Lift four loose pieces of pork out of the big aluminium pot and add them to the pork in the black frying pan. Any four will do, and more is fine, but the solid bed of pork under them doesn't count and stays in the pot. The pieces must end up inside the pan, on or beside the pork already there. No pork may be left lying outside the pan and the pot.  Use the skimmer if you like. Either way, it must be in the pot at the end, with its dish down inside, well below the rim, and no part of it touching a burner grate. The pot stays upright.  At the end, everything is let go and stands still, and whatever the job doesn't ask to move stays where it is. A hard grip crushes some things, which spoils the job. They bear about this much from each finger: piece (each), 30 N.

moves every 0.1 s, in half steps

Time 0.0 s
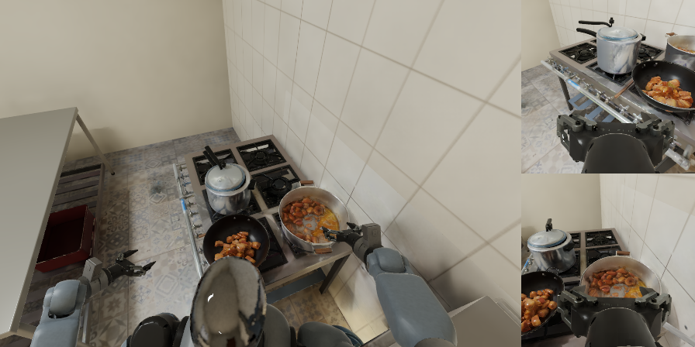C545 R575700375481556580598503521103e570608241 L386737362538558572587502452104e375707220

R500516527499496496500
R502530554495492493500
R503550577488476479500
R506558590485462466500
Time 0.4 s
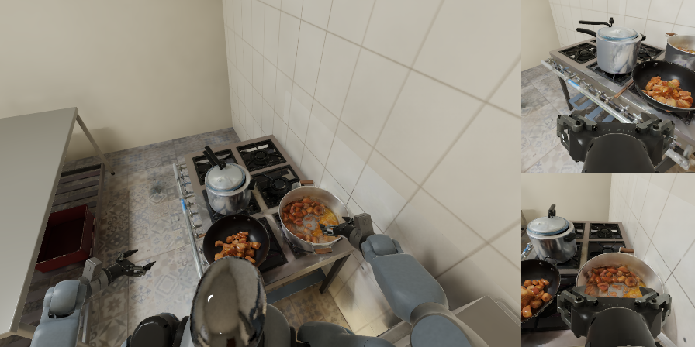C545 R575708386477563574594494534103e576607257 L386737362538558572587502452104e375707220

R508556588484460463494
R512550581484460463494
R512546574482458461489
R513544571482458461492
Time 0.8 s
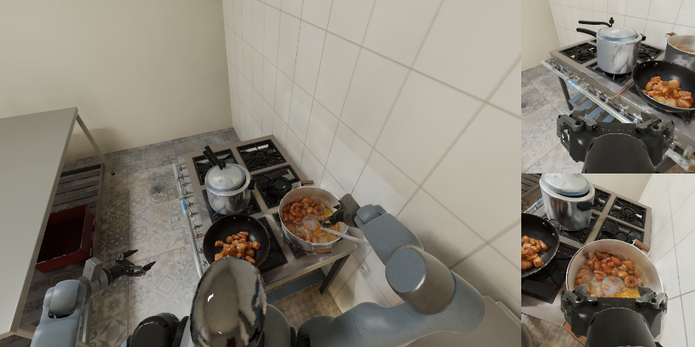C545 R577719400476579557574477563094e577607285 L386737362538558572587502452104e375707220

R509542568484458461488
R511542566484458461491
R510542566484458461488
R510540566484458461492
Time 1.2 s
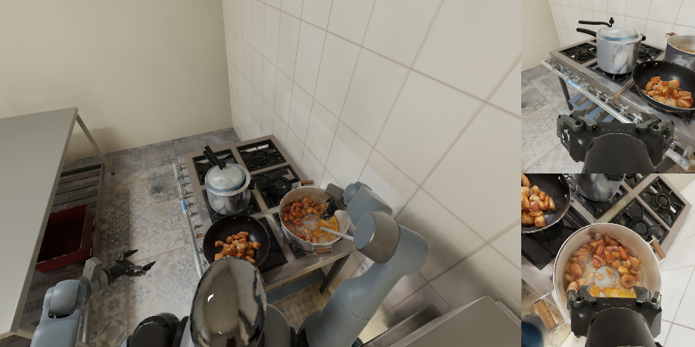C545 R579728412485591539542470585081e569611308 L386737362538558572587502452104e375707220

R508542563484458461491
R510544566484458461494e471550592
R510548566482458461494e478558587
R507548569484458463500
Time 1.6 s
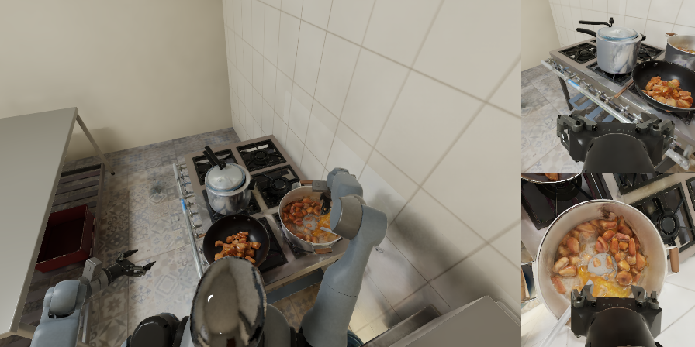C545 R582738424502597524505475597073e561621327 L386737362538558572587502452104e375707220

R504552571484456461500
R510556572484458461500
R514568575484460463500e482598578
R519574578486462464500e493612574
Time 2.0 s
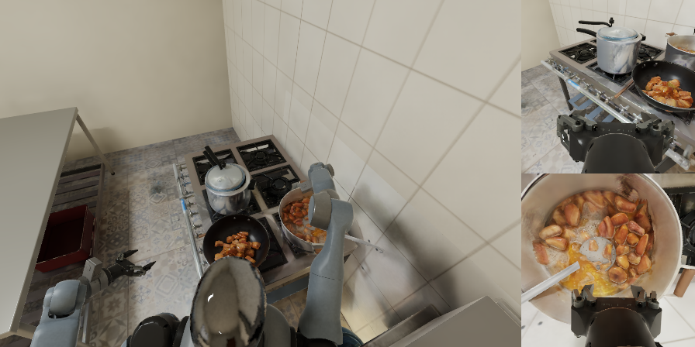C545 R586751438524596516469492595072e554638343 L386737362538558572587502452104e375707220

R510570562492476480500
R509558543496488491500
R511528523
R506506510e512512503
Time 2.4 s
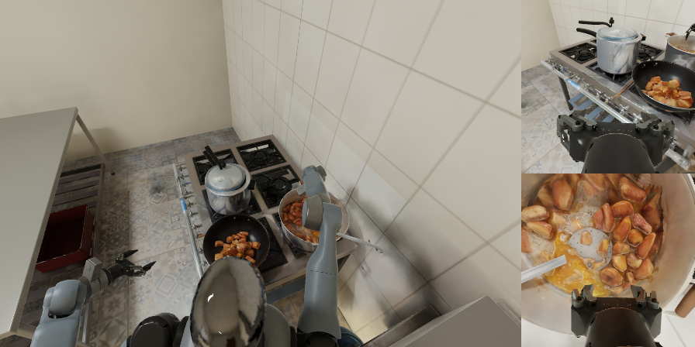C545 R587761445529595514461498592072e553652351 L386737362538558572587502452104e375707220

R501496504e511500498
R499496504
hold
hold
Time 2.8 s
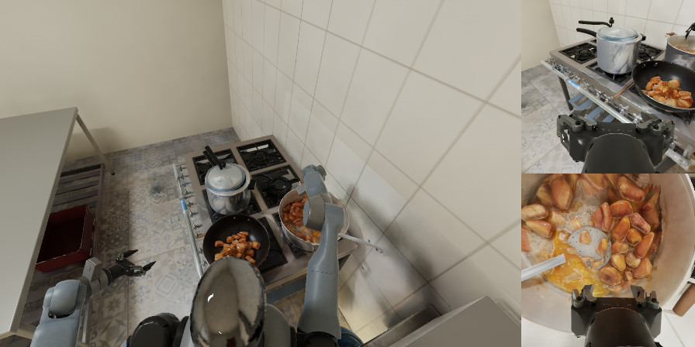C545 R587760446529595515461498592072e554652351 L386737362538558572587502452104e375707220

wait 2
R507526504504500501500
R515552507507498504500
R520572503505498503500
R522572503
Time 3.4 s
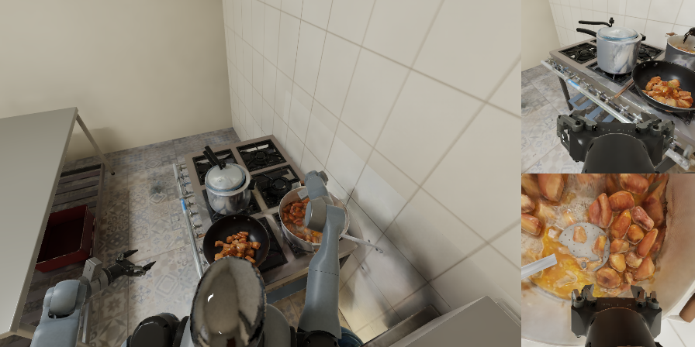C545 R590770448527594520460493591072e557656352 L386737362538558572587502452104e375707220

R517560508e531548509
R516548512e532546505
R508534510
R505524507
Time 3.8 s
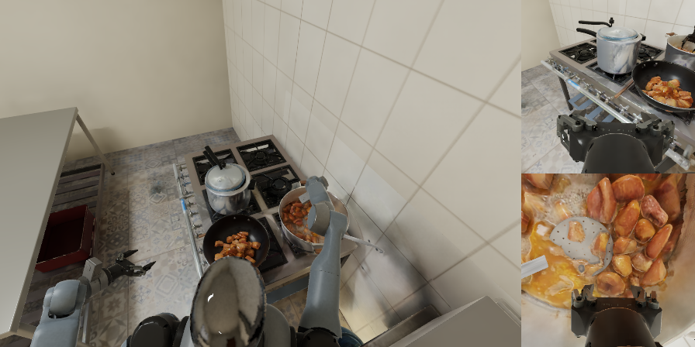C545 R593779449527594519460493591072e560665354 L386737362538558572587502452104e375707220

R503512505502500500494
R500506502502498500494
R500504500500498500488
R500502500500500500488e513504497
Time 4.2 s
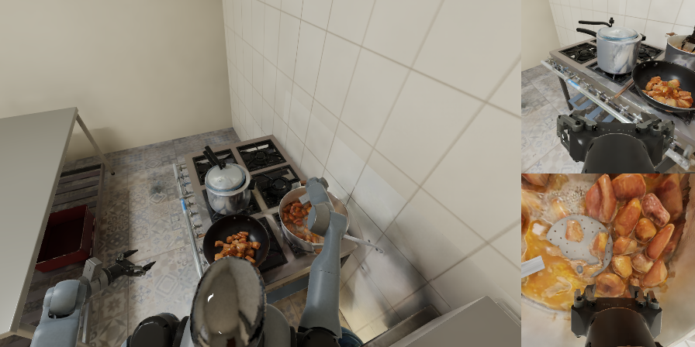C545 R593780450527594520459492591062e561666354 L386737362538558572587502452104e375707220

R500500500500500500488e513504497
R496502499500500502488
R498504498500500502488
R500502500500500500488
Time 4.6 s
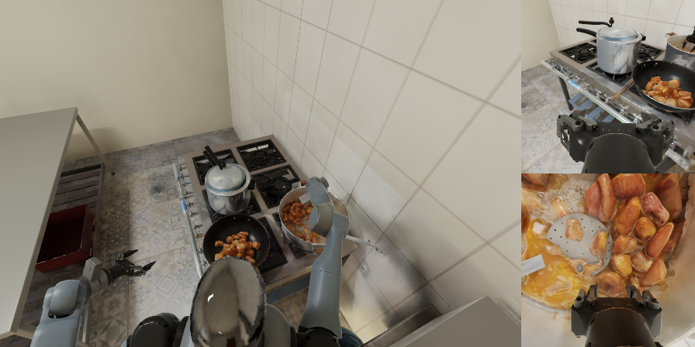C545 R593780450527594520460492591051e562666353 L386737362538558572587502452104e375707220

R498502500500500500488
R498502500500500500488
R498502500500500500488
R500502498500500500494
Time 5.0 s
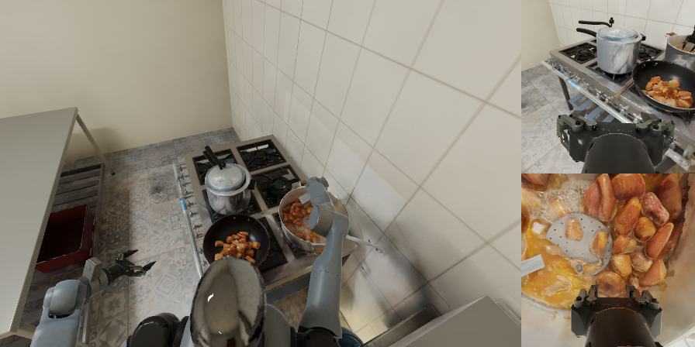C545 R593779450527594521459492591049e562666353 L386737362538558572587502452104e375707220

R500502498500500500494
R495480497500500502494
R489460493500500500504
R471430485500498500500
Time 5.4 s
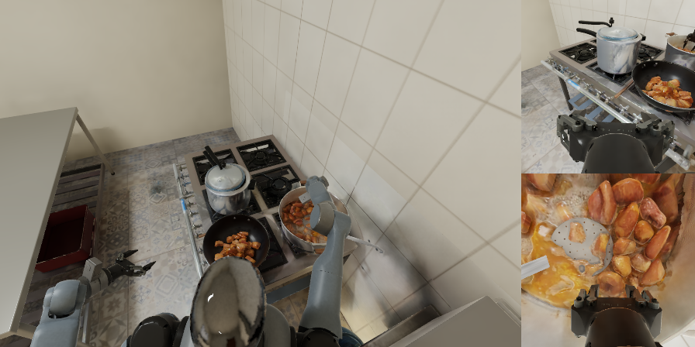C545 R591775448526594520459492591049e562661352 L386737362538558572587502452104e375707220

R455412480
R425410468501496504500e502408464
R405416458501494506500e504410458
R391430448499494506500
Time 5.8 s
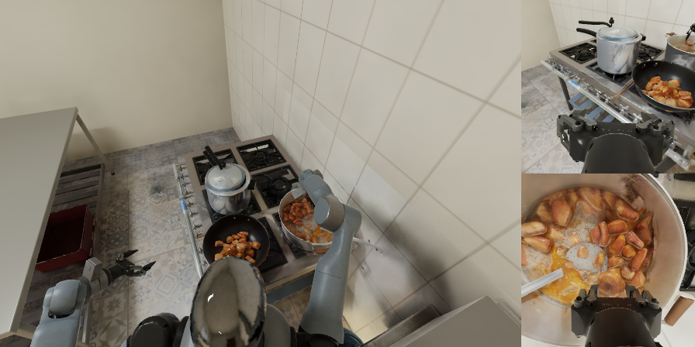C545 R576759442523595521458490590049e562644345 L386737362538558572587502452104e375707220

R389440448499492506500
R381454446499490506500
R383460445499492506500
R378472443499492506500e498462471
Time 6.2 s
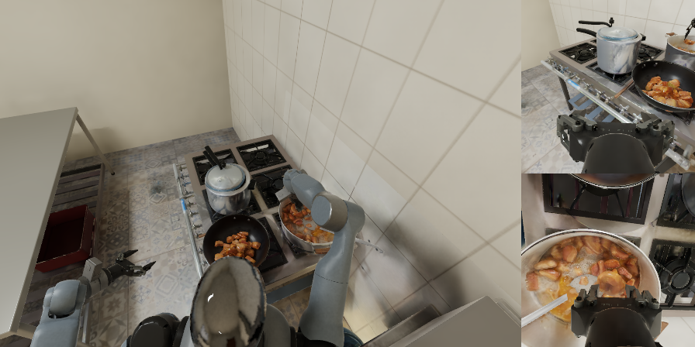C545 R551750431518596522454489588049e558632338 L386737362538558572587502452104e375707220

R380478444501492506500e505474477
R376492443500492508500
R378498443498490508500
R378512443499490506500
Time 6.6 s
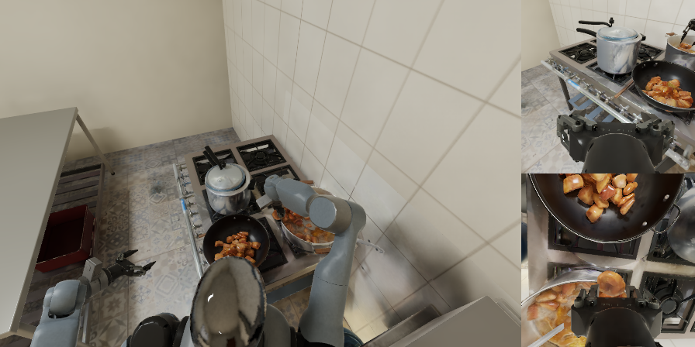C545 R526749420511597522450486585049e555628336 L386737362538558572587502452104e375707220

R381522446501492506500e487510511
R387544447499492504500e492528525
R391562448499492506500
R413580458499494506500
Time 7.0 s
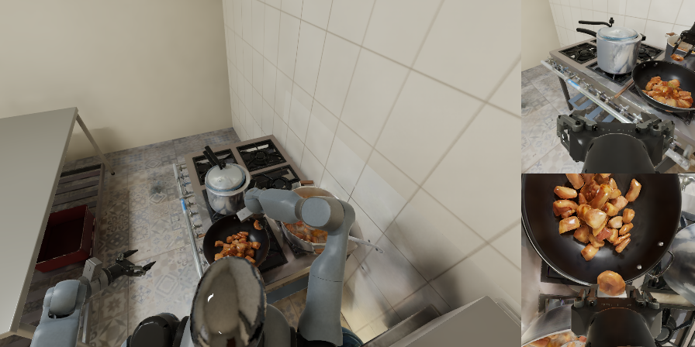C545 R503759411506597523446484583049e552633341 L386737362538558572587502452104e375707220

R434588466499496504500
R464586479e498566543
R475576484498496502500e509568539
R490558491
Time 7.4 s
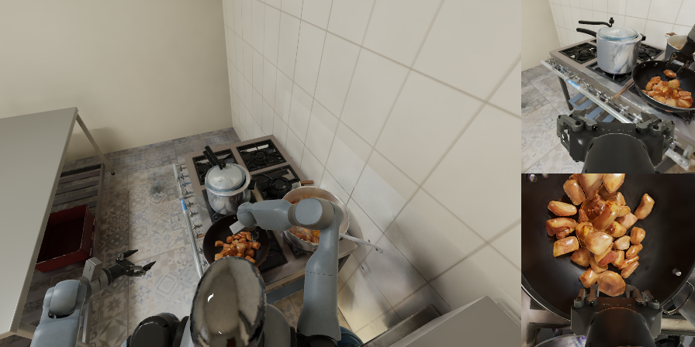C545 R495776405503598522444484581049e550644348 L386737362538558572587502452104e375707220

R497538503
R503518507502502498517
R503508505502502498517e519526508
R501500504502500498513e521520507
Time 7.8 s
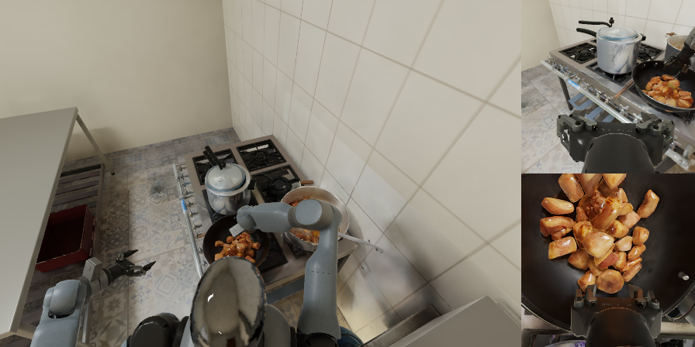C545 R495780406504597523445483582063e551649350 L386737362538558572587502452104e375707220

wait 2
R503498503
R503498503
hold
R504470501
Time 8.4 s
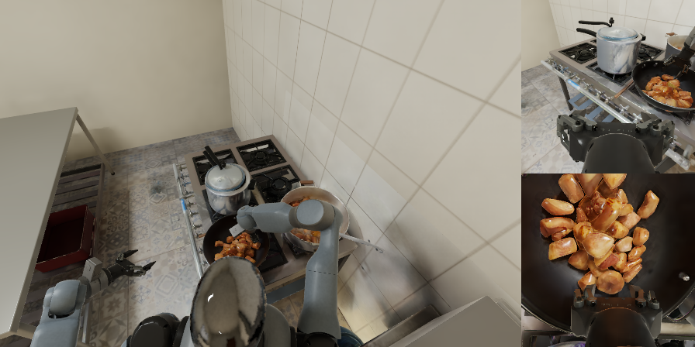C545 R495779406504597522445484582066e553649350 L386737362538558572587502452104e375707220

R509442498498502502500
R529412507495504503500
R550400514493506503500
R577408530493508503500
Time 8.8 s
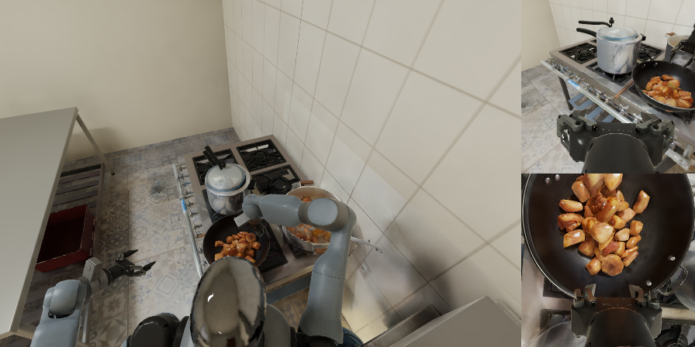C545 R503763406503598517447487584066e559641344 L386737362538558572587502452104e375707220

R595422540491510504500
R614444551491514504494e561496477
R617456555491514504494
R619474554489514504492
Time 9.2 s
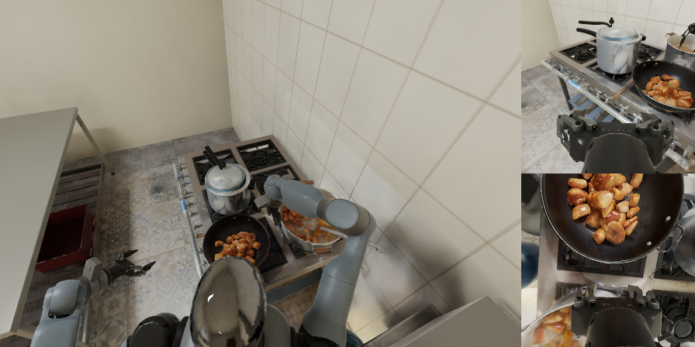C545 R525752414502600509454493588061e570640340 L386737362538558572587502452104e375707220

R620486556489514504495
R622502557489512504500
R624512559491512502500
R611534552491512502500e496546526
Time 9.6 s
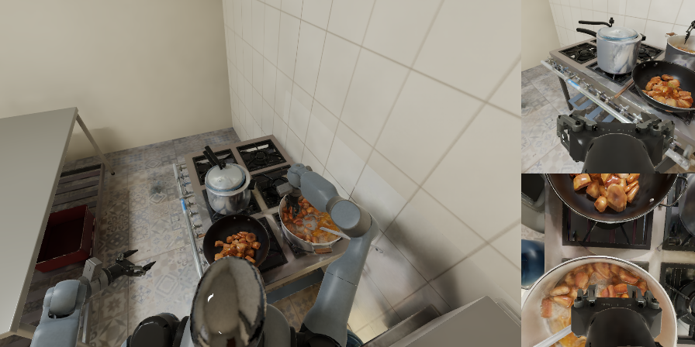C545 R548753424500600500460500592057e574647342 L386737362538558572587502452104e375707220

R600546548493510503500e489552530
R569552532496506499500
R537552519
R510532509
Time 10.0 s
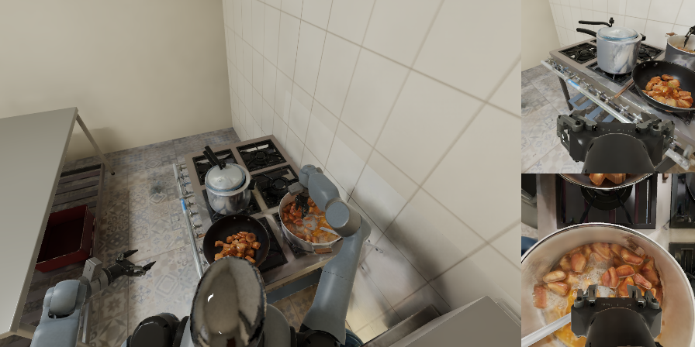C545 R560763429499600497464503593057e573656346 L386737362538558572587502452104e375707220

R503510503
R501498504
R499498504
R499496504
R499498504
R500498502
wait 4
R500522498500504500495
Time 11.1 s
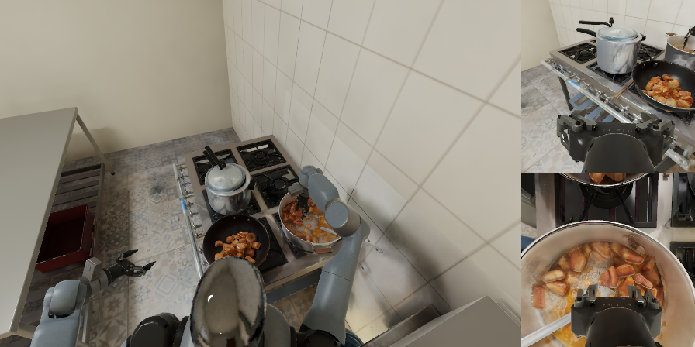C545 R560764430499600498464502593057e573657347 L386737362538558572587502452104e375707220

R500546498500508500495
R500562492498508500500
R500564490
R499552494
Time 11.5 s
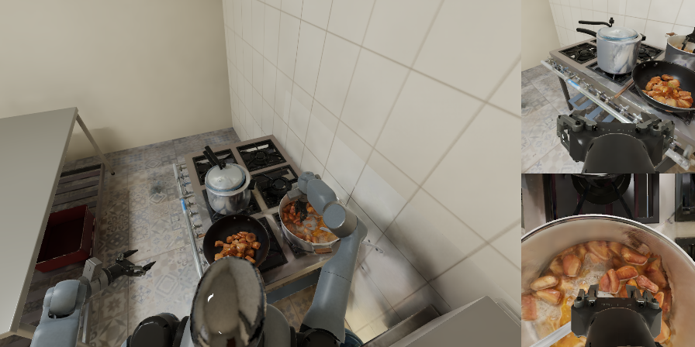C545 R560775430499600498468502595053e573661348 L386737362538558572587502452104e375707220

R501546494
R502532498
R502524498
R502516500500502500494
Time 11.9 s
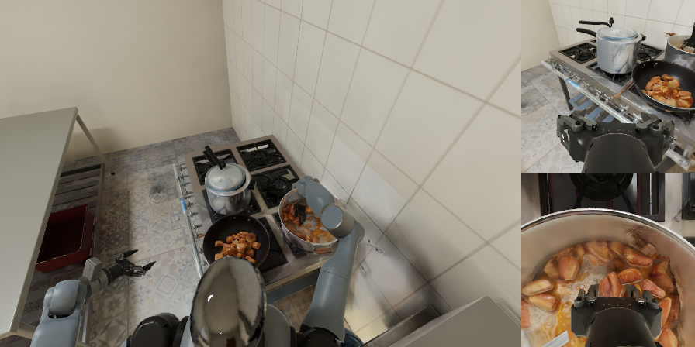C545 R560780429499600497468502595052e572664349 L386737362538558572587502452104e375707220

R502510498500502500494
R504506499500502500488
R503504497500502500488
R503504497498502500488
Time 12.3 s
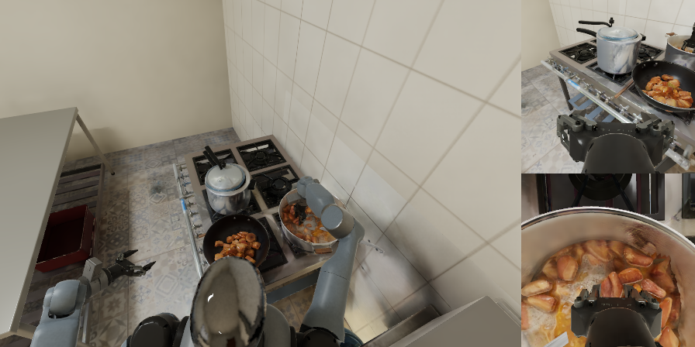C545 R560781430499600498468502595043e573665349 L386737362538558572587502452104e375707220

R502504498498500500488
R502504498500500500488
R500504498500500500488
R500504498500500500494
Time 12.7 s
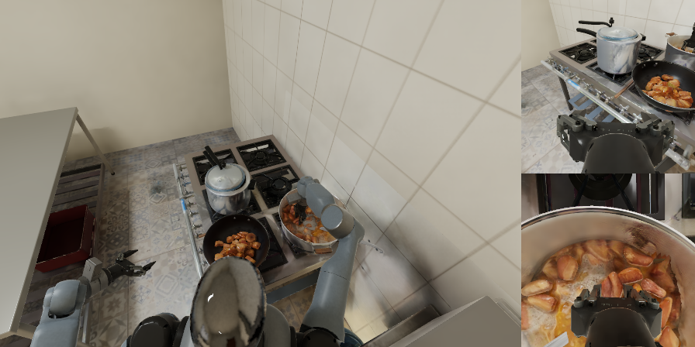C545 R560781430499600498468502595041e573665349 L386737362538558572587502452104e375707220

R500502498500500500494
R500502498500500500494
R500502498500500500504
R495500495
R490496491
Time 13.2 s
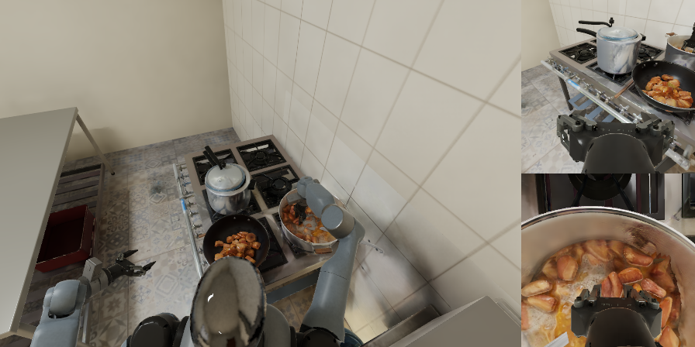C545 R560781429499600498469501595041e573664349 L386737362538558572587502452104e375707220

R488476491
R490456491
R486424499
R481404502503498505500
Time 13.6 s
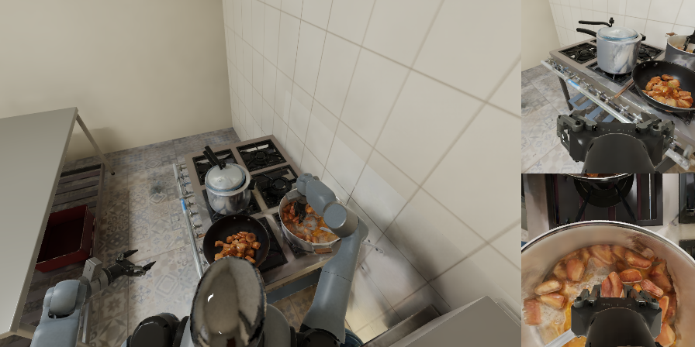C545 R558771427499600497468502595041e573658347 L386737362538558572587502452104e375707220

R453392498506494508500
R437390490506494508500
R404408480506492510500
R390428477508490510500
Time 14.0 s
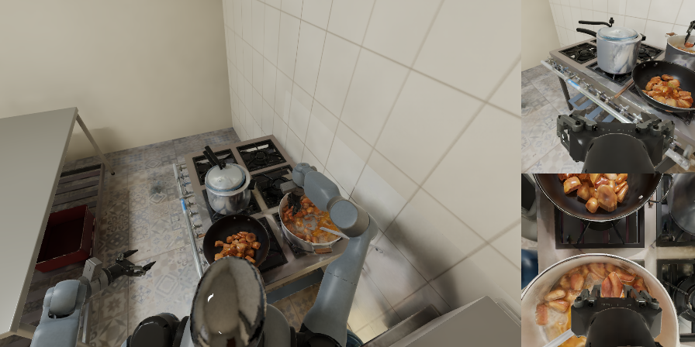C545 R544752425493600502465496594041e574646342 L386737362538558572587502452104e375707220

R377456472508490512500e475452484
R371474470506490512500e469460491
R378496468506490510500
R376510469508490512500
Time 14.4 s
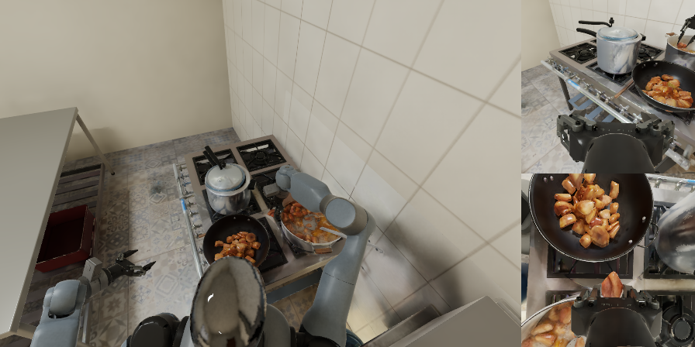C545 R518750421484599507460488591041e569641341 L386737362538558572587502452104e375707220

R376526467506490510500
R376538467506490510500
R384556467504490509500
R393566467504490509500
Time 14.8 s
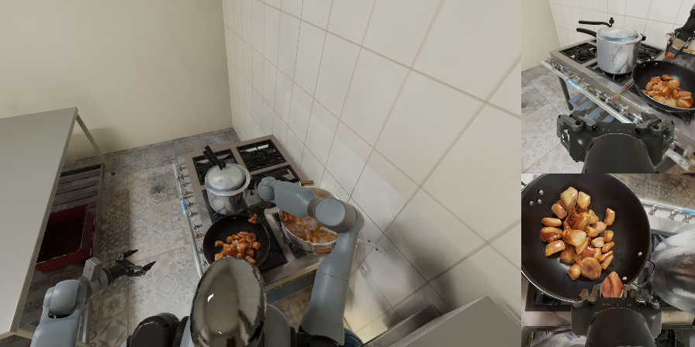C545 R494759416477597511456480588041e563643345 L386737362538558572587502452104e375707220

R410572473504492509500
R427574477503494507500
R454568485
R468562488500496502500e499556522
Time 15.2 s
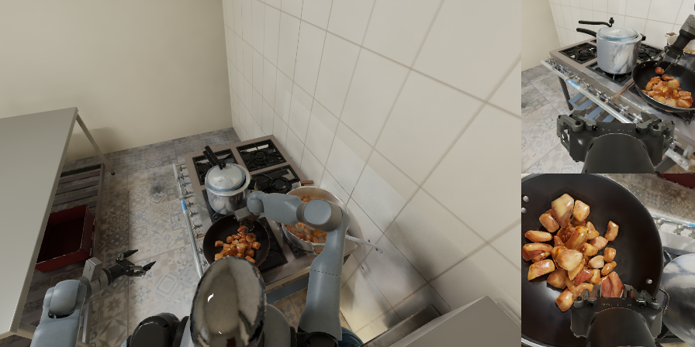C545 R481774412474596511453477585041e558652350 L386737362538558572587502452104e375707220

R482544498e512552517
R490532500
R495512503502502502518
R497500505502502502518
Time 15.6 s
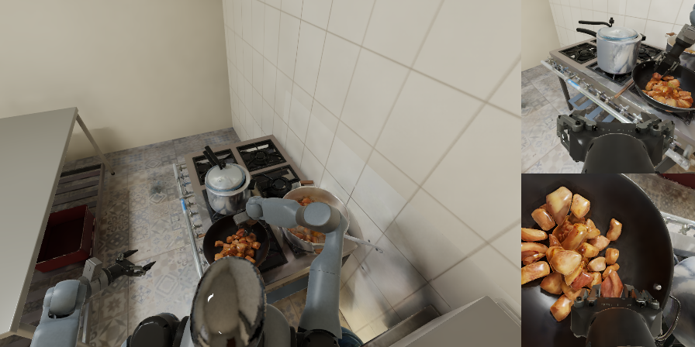C545 R480780412473595512454476585050e559659352 L386737362538558572587502452104e375707220

R498498502500500500513e512514501
R498496502e510512500
R496494501
R500494502
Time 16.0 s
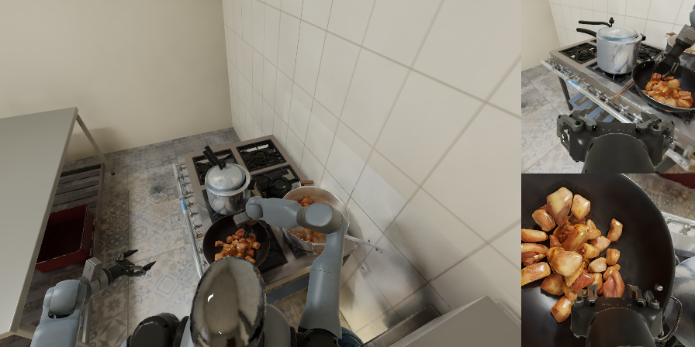C545 R480780411473596511454477585057e560660353 L386737362538558572587502452104e375707220

R499496504
hold
hold
hold
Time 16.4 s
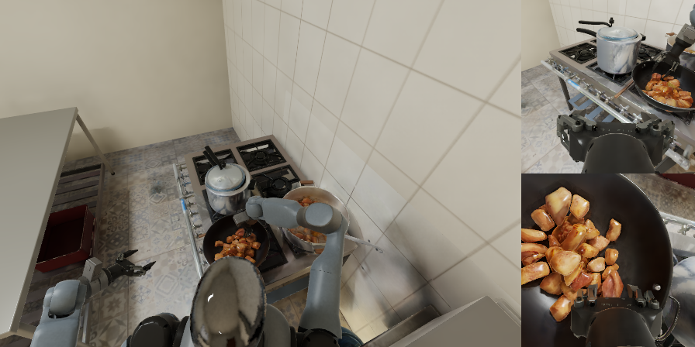C545 R480780412473595512453476585057e560660352 L386737362538558572587502452104e375707220

hold
R510472500
R518444500
R546416513499500496500
R568406518495498493500
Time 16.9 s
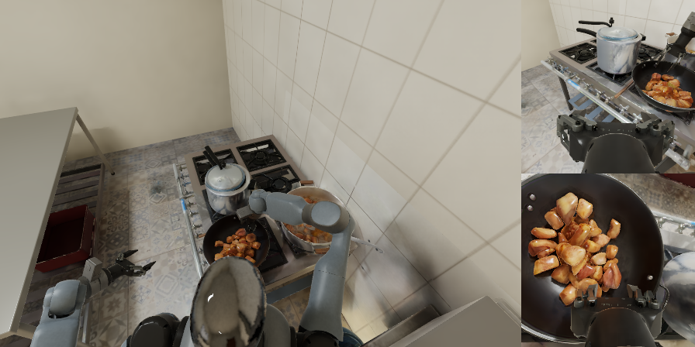C545 R486768412475596509452479585057e564654349 L386737362538558572587502452104e375707220

R593412534496500489500
R607426543497500487500
R616444547495500487500
R621452552495500487500
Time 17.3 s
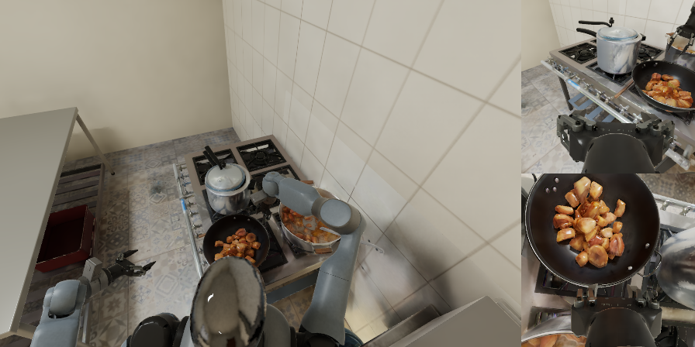C545 R508755419484599504449488585057e568647345 L386737362538558572587502452104e375707220

R627466556495500485500
R626476558495500485500
R626494558495502487505
R627510556495502487505
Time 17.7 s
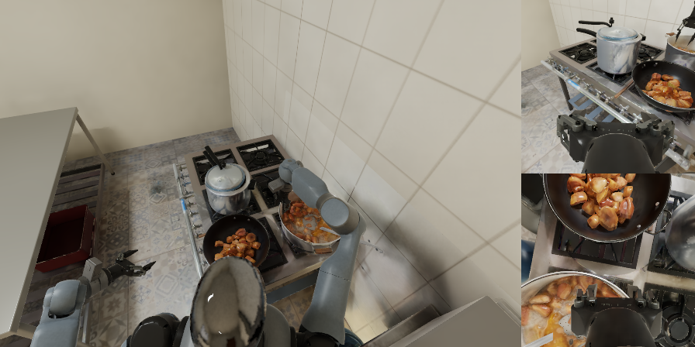C545 R534751429494600499447498585060e568651346 L386737362538558572587502452104e375707220

R614536549496502489500
R598554545498502491500e480552526
R562562525497500495500e479544522
R533560516
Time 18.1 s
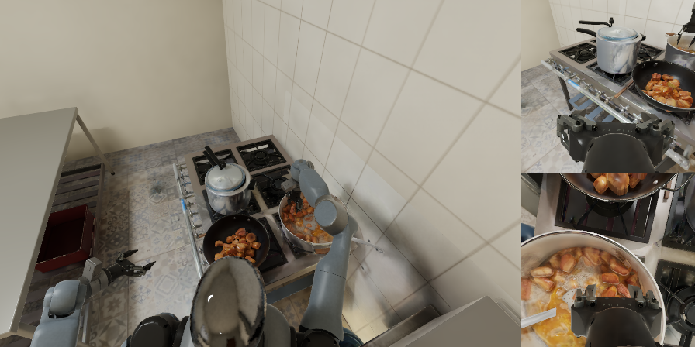C545 R551761436499600497447502585062e565659351 L386737362538558572587502452104e375707220

R509534506
R504512501
hold
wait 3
R498522500500504500500
